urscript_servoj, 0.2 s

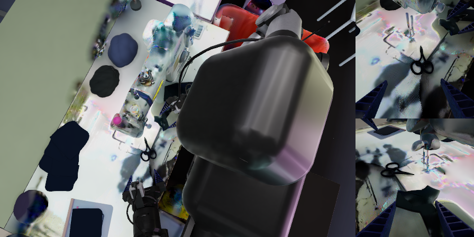R joints -1 -61 55 -124 17 7 -47, 240 -52 58, 49 76 -43, 84 -54 0, 70. L joints 2 97 -55 -136 -80 14 -35, 227 191 105, 49 -63 -60, -79 -61 -1, 96. Camera 133 57 899, 7 -16 -98, -92 -39 0
servoj([-0.0233, -1.0639, 0.9579, -2.1577, 0.2891, 0.1282, -0.8263]) # right
rq_move(83) # right
servoj([0.0407, 1.6890, -0.9545, -2.3686, -1.3996, 0.2480, -0.6078]) # left
rq_move(19) # left

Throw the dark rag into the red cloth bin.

servoj([0.0229, -1.2825, 0.8983, -2.2448, 0.2623, -0.0140, -0.8015]) # right
rq_move(97) # right
rq_move(17) # left
